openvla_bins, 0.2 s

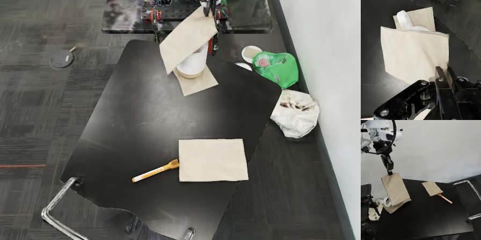R 64 -249 517, 0 45 89, 97 -22 11, 9. Camera 557, -1 -45 -89

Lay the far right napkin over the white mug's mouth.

140 133 147 128 128 128 1
